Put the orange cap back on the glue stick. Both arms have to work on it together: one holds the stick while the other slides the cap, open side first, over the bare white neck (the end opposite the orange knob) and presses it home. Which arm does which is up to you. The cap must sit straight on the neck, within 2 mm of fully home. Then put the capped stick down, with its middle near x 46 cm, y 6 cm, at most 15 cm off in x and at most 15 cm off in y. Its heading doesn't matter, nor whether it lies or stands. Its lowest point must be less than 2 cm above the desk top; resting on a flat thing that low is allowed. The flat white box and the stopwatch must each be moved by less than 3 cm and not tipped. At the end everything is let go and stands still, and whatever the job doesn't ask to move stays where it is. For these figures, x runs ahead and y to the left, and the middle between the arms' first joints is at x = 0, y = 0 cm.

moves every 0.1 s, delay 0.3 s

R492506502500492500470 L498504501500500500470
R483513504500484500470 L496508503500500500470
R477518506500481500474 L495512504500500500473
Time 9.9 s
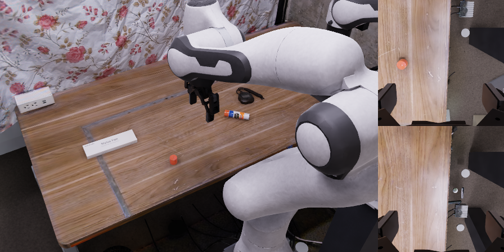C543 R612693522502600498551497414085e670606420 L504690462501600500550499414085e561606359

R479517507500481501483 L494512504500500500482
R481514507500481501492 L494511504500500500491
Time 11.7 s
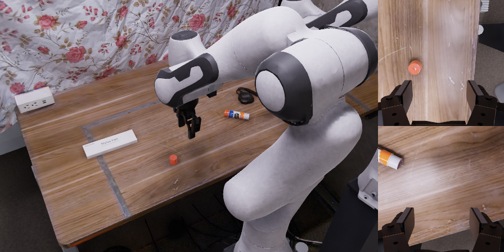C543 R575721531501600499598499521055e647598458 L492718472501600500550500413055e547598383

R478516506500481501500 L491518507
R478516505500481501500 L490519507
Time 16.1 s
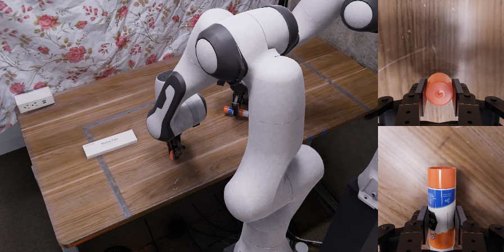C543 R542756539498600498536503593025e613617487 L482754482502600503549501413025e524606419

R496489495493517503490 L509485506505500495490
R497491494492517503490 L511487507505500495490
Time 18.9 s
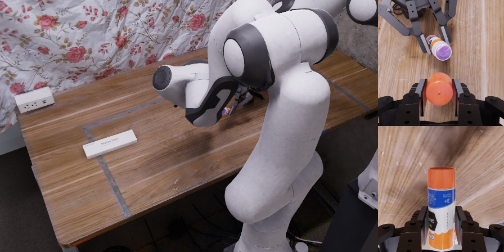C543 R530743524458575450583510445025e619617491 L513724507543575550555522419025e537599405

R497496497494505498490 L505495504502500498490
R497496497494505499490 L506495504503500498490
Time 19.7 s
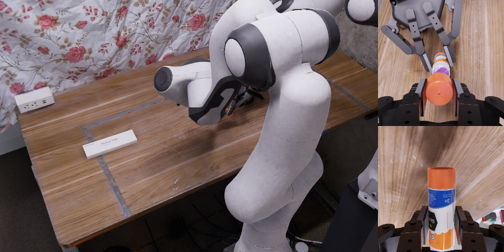C543 R528741523454571446576499435025e619618492 L516722509546571553555524420025e538599404

L507512507
L509517511
L508517512
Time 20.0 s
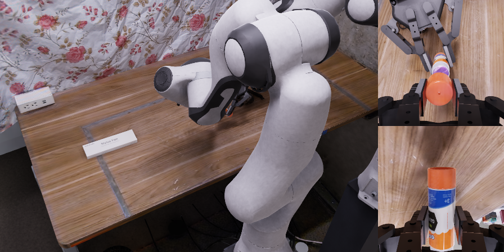C543 R528741523454571446576499435025e619618492 L516722509546571553555524420025e537599405

L505512510
L505510507
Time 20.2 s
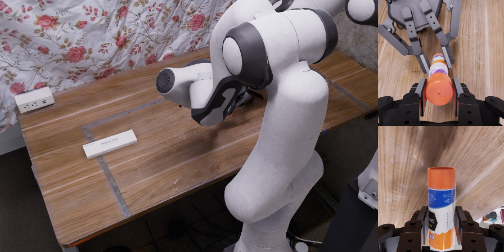C543 R528741523454571446576500435025e619618492 L518725511546571553555524420025e537600407

L504507507
L504508506
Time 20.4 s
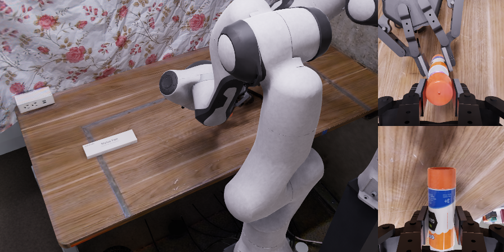C543 R528741523454570446576500435025e619617492 L520728513546571553555524420025e535601411

L504509506
L504509506
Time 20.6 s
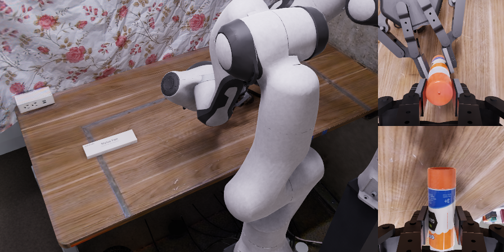C543 R528741523454570446576500435025e619617492 L521729514546571553556524420025e534601412

R498497499 L505510507
R496494495 L506512507
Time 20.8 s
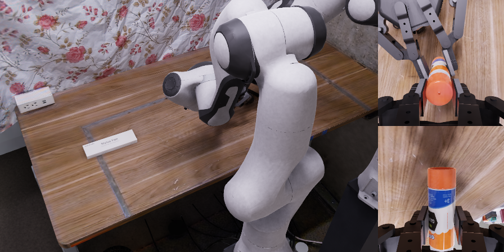C543 R528741523454570446576500435025e619617492 L522731516546571553556524420025e533602414

R495493493 L505511505
R493490491 L505510505
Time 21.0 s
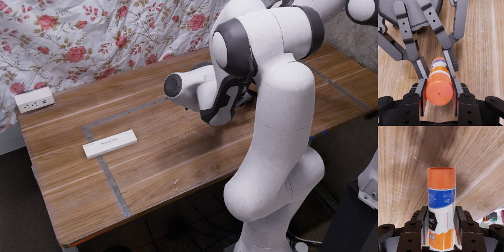C543 R528741523454571447576500434025e619617492 L522732516546571554556524421025e533603415

R491486488 L506510505
R491486488 L506510505
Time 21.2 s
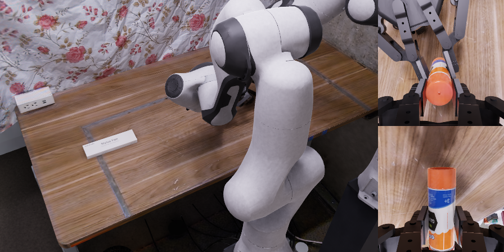C543 R529742524454572448575500434025e619617492 L523733518546571554556525421025e532603416

R492486486498498501490 L507510504
R492486485497498501490 L507509503
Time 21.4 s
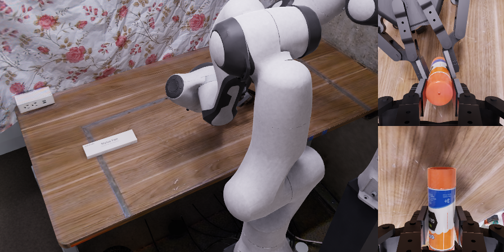C543 R529742524454572448575500434025e619617492 L523733518545571554556525421025e532603417

R493488487497498501490 L505507501
R494490488496499502490 L503504500
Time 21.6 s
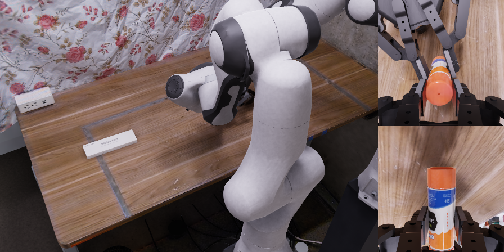C543 R529742525454573449575501434025e619617492 L523734518545571554556525421025e532603417

R495492490497498502490 L502502498
R496494492497499502490 L501501498
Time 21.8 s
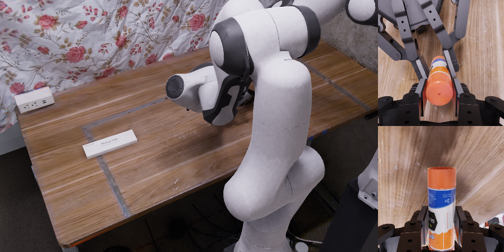C543 R529742525455573449575501434025e619617492 L523734518545571554556525421025e532603417

R498497495 L500500498
R498497496
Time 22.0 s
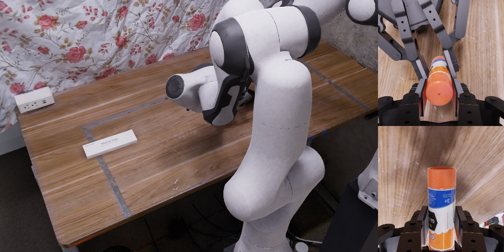C543 R529742524454572448575500434025e619617492 L523733518545571554556525421025e532603417

R498497497
R498498497
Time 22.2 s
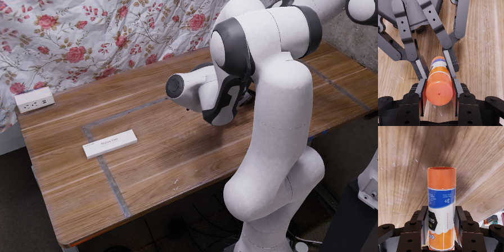C543 R528742524454572447576500434025e619617492 L523733517545571554556525421025e533603416

R498498497 L501502500
R498498497 L501502500
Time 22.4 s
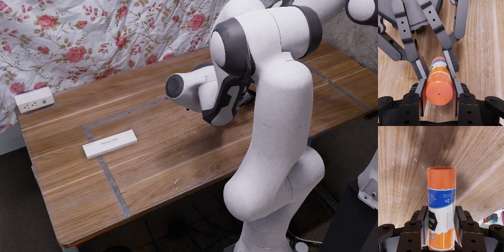C543 R528742523454571447576500434025e619617492 L523733517545571554556525421025e533603416

R498498497
R498498497
R498498497
R498498497 L500502500500500499530
R498498497 L500501499500500499530
R498498498 L500501499500500499530
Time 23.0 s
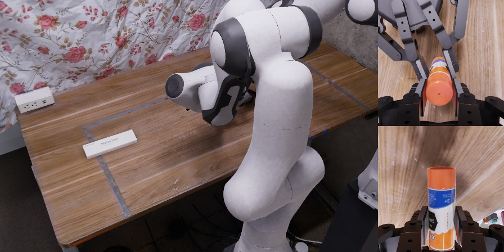C543 R528742523454571447576500435025e619617492 L523733517545571554556525421025e533603416

R501501502 L499499499500501500522
R502502502 L495492494500501500513
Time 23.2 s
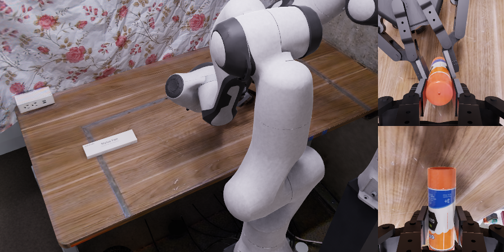C543 R528741523454571446576500435025e619617492 L523733517546571554556524421029e533603416

R501502500 L490485489
R501506501506499495490 L485477482
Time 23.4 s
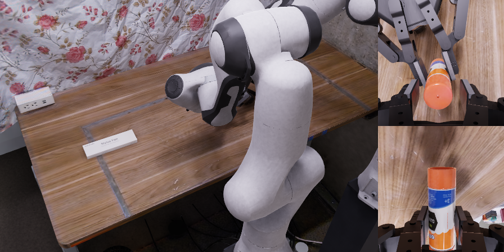C543 R528740523454570446576500435025e619617492 L523733517546571554556524421050e533603416

R501510501511499490490 L485475479
R500507498509500492490 L490483485
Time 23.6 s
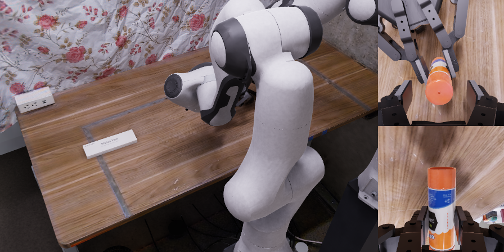C543 R528741523454570446576500435025e619617492 L521730515546571554556524420055e534602413

R501506497509501492490 L490484485
R507510504512501490490 L488481484
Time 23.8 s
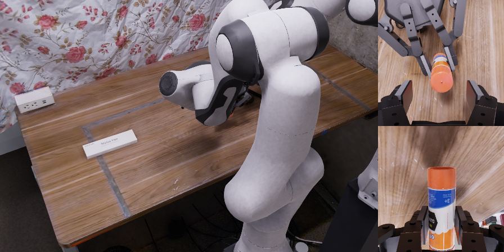C543 R528743524459577451576500435025e618617490 L517725511546571554556524421055e536600408

R504507502509500492490 L490483487
R499505496509500492490 L497493493
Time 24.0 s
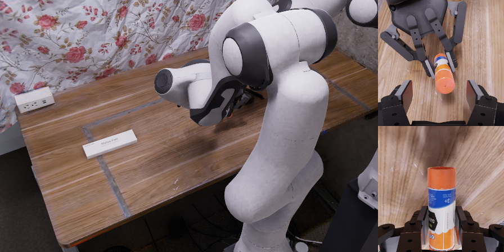C543 R528744523462581456576500435025e616616488 L516723509546571554555524420055e537599404

R504508503512500490490 L503505500
R505512503515500488490 L501503501
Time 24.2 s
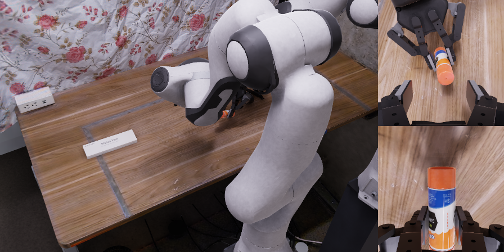C543 R529746523467586462576500435025e616616486 L513719507546571554556524421055e538599402

R501511497515500488490 L499498501
R503511502515501488490
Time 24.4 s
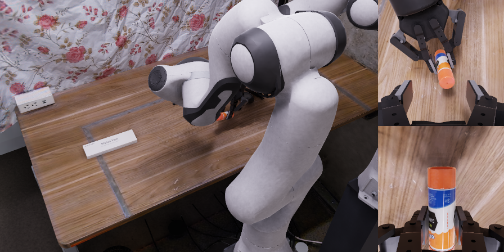C543 R529748524475592470576500435025e614615483 L513719505546571553555523420055e539599400

R504511504515501487490
R503513503513501489490
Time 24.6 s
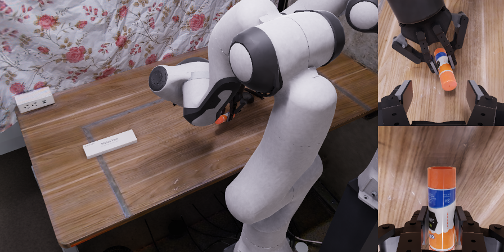C543 R529750523483596480577500436025e611615480 L513718506546571553555524420055e539599400

R501514503512500490490
R501515503506500495490
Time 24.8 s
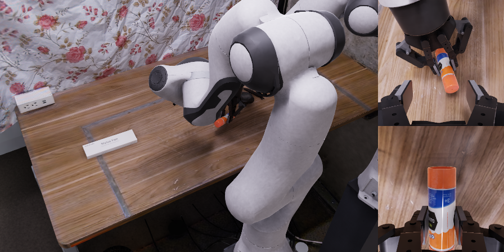C543 R530752523489599487576500435025e609616478 L513718506546571553555524420055e539599400

R500515503
R501511503
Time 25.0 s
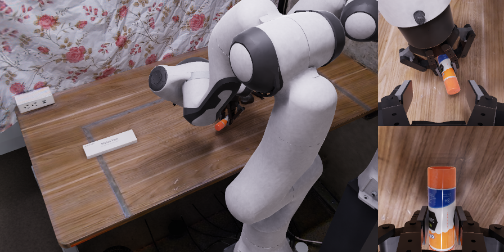C543 R530755523498600498576500436025e605617475 L513718506546571553555524420055e539599400

R500507501
R498503499500500500530
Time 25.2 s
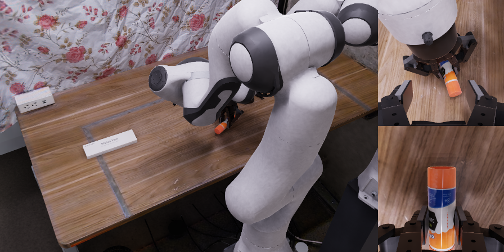C543 R530759524500600500576500435025e603619475 L513718506546571553555524420055e539599400

R499501500500500500530
R500501501500501500530
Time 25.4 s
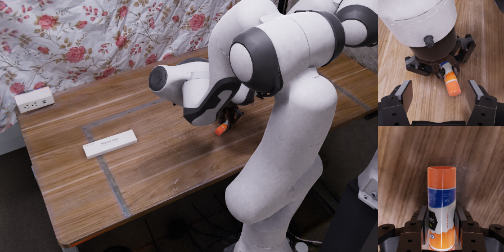C543 R531760524500600500576500435025e602620476 L513718506546571553555524420055e539599400

R500500500500501500521
R500499500500500500512
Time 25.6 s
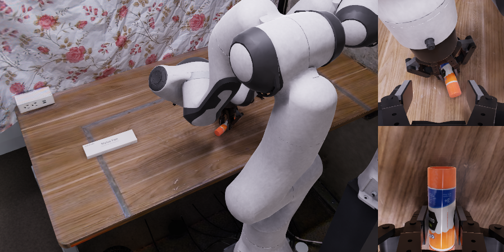C543 R530760524500600500576500435030e602620476 L513718506546571553555524420055e539599400

hold
R500493500
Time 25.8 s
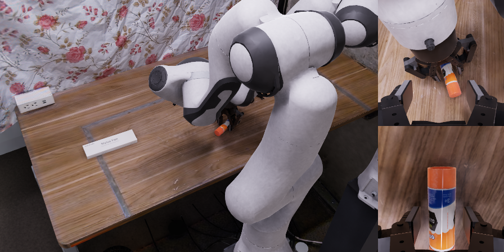C543 R530761524500600500576500435047e602620476 L513718506546571553555524420055e539599400

R501486500
R501476500
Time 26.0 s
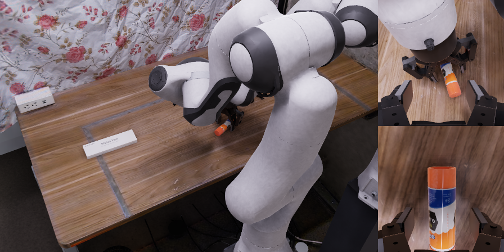C543 R530761524500600500576500435055e602620476 L513718506546571553555524420055e539599400

R502475500
R502478499
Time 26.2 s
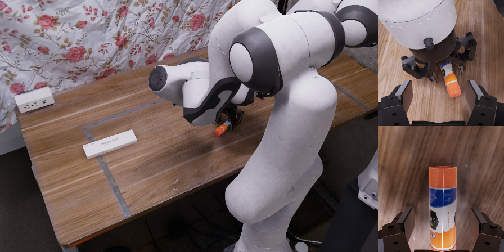C543 R530759524500600500576500435055e603619475 L513718506546571553555524420055e539599400

R502489499
R501491499
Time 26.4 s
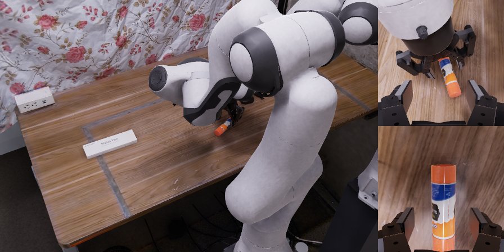C543 R530752524500600500576500435055e606616474 L513718506546571553555524420055e539599400

R501491500
R501488500
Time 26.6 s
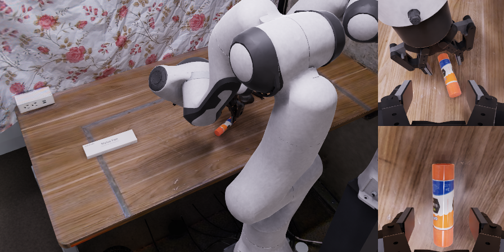C543 R530749524500600500576500435055e607615473 L513718506546571553555524420055e539599400

R501490500
R501493500
